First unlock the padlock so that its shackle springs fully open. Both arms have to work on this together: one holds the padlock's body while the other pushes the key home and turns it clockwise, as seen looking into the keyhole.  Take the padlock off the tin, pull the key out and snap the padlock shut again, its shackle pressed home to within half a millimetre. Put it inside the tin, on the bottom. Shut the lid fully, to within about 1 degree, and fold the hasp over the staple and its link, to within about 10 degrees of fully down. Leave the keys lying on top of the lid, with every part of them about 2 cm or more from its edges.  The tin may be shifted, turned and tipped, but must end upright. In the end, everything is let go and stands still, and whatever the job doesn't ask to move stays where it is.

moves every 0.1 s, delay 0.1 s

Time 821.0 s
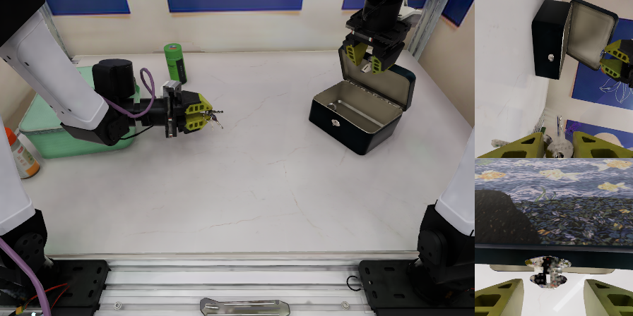C547 R566579380513599511561501421035 L486595371596517520514403518016

hold
R499500502501500500508
R499499503501500500508
R499500503
R499500503
R500501503
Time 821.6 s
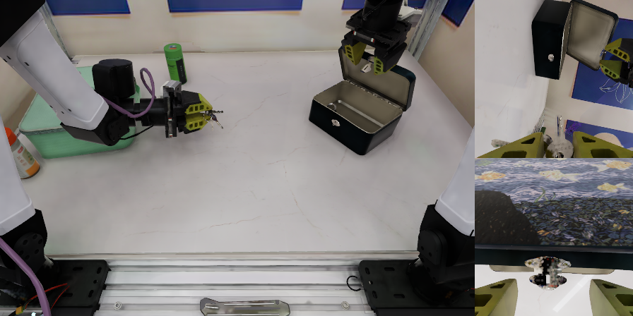C547 R566579380513598511561501421043 L486595371596517520514403518016

R500502503
R500504503
R500506503
R500506502
R500506501
R500505500
R500505500
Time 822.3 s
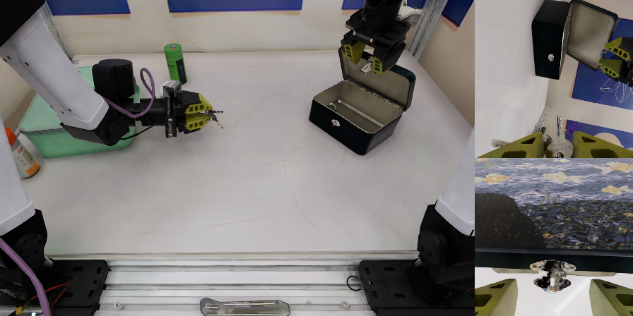C547 R566579381513598512561502421043 L486595371596517520514403518016

R500505500
R500505500
R500504500
R500504500
R500503500
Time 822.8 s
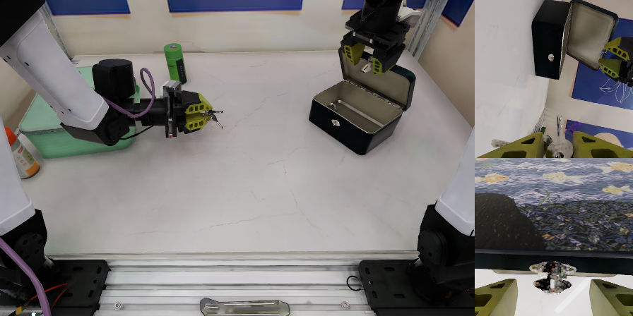C547 R566580381513598512561502421043 L486595371596517520514403518016

R500503500
R500502500
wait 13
R500502500500500500494
R500503500500500500494
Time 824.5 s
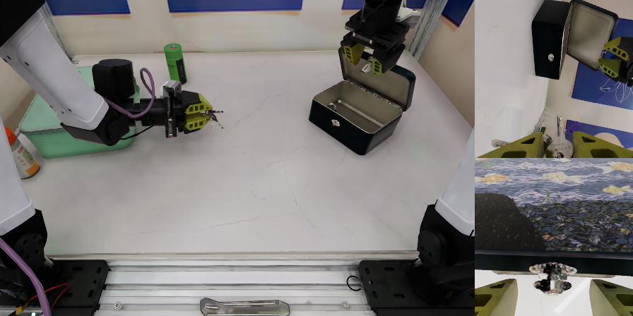C547 R566580380513598512561502421041 L486595371596517520514403518016

R500504500500500500490
R500503501500500500493
R500501502501500500490
R500500502501500501493
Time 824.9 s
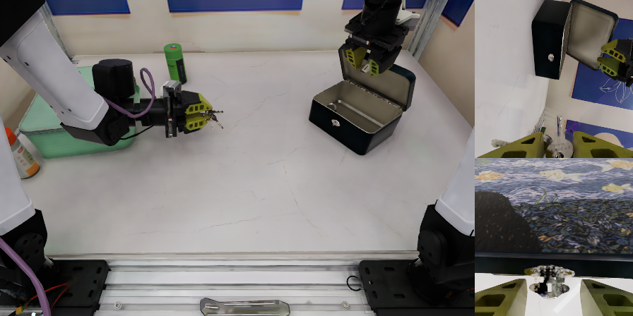C547 R566581380513598511561501421028 L486595371596517520514403518016

hold
hold
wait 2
R500500500500501500491
R500500500500501500491
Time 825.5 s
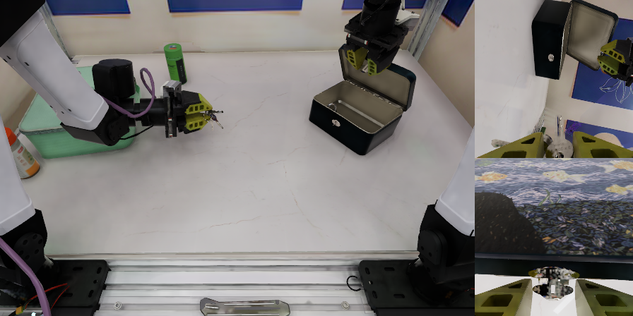C547 R566581381513598512562501421023 L486595371596517520514403518016

R500500500500501500492
R500500500500501500493
R500500500500501500493
R500500500500501500477
hold
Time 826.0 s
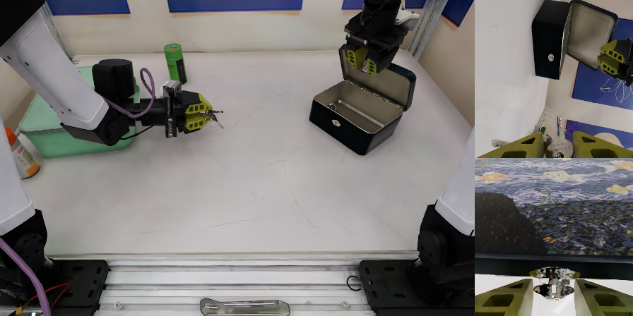C547 R566581381513598512562501421023 L486595371596517520514403518016

hold
hold
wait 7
R492509494498501500490
R484517488497502500490
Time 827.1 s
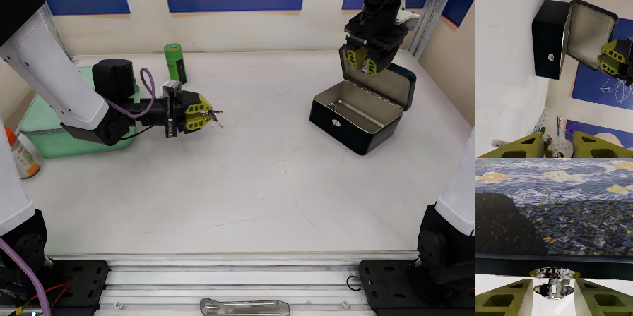C547 R566581380513598512561501421023 L486595371596517520514403518016

R479527483496502501490
R476531481496501502490
R480531482497500502490
R483529485498501503490
